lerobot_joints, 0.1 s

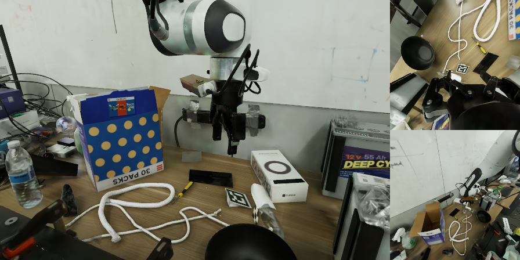R joints -3 22 -6 -130 5 150 33, 513 -80 194, -6 4 -100, 72 70 -2, 84. Camera 5 -261 448, 83 42 -36, 45 -89 -3
{"j1.pos": -3.3, "j2.pos": 22.3, "j3.pos": -5.7, "j4.pos": -129.7, "j5.pos": 5.0, "j6.pos": 149.6, "j7.pos": 32.7, "grip.pos": 100}

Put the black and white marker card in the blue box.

{"j1.pos": -3.4, "j2.pos": 29.1, "j3.pos": -6.3, "j4.pos": -125.4, "j5.pos": 6.4, "j6.pos": 153.5, "j7.pos": 36.4, "grip.pos": 100}
